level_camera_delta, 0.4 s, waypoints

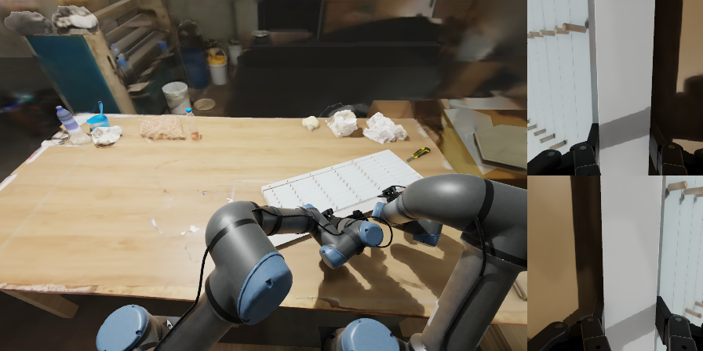R 546 879 686, -24 75 62, -27 -66 70, 44. L 249 876 566, -24 74 62, 27 67 -69, 43. Camera 913, -1 71 70, 100 1 0

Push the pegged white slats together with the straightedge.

R495500512500500500459 L495500513500500500460
